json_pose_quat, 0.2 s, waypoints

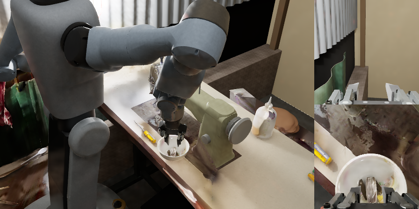R 240 -265 60, 20 18 -96, 64 -77 0, 32. L 514 286 133, 98 7 -21, 7 -100 0, 42. Camera -339 -950 909, 48 64 -60, 80 -59 0
{"right": {"position": [0.240, -0.265, 0.060], "rotation": [0.048, -0.931, -0.338, -0.127], "gripper": 0.032}, "left": {"position": [0.514, 0.286, 0.133], "rotation": [0.022, -0.776, -0.026, -0.630], "gripper": 0.042}}

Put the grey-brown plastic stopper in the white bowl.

{"right": {"position": [0.239, -0.274, 0.100], "rotation": [0.045, -0.926, -0.355, -0.124], "gripper": 0.040}, "left": {"rotation": [0.023, -0.776, -0.026, -0.630]}}
